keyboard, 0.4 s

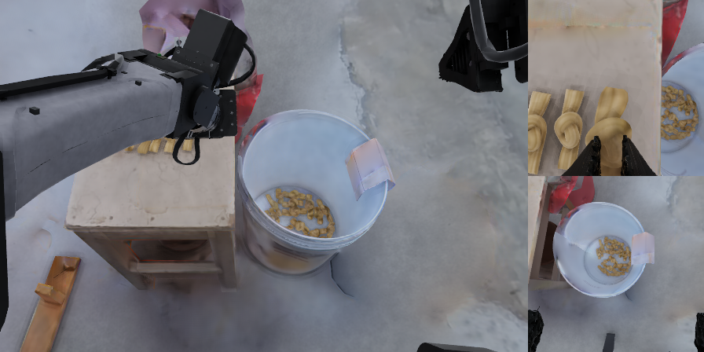R 233 242 256, -9 87 48, 99 1 17, 94. L -61 496 364, -1 85 52, 100 -3 6, 14. Camera 553, 6 88 47, 100 -7 0

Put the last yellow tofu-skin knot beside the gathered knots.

L> a3 f8 x2
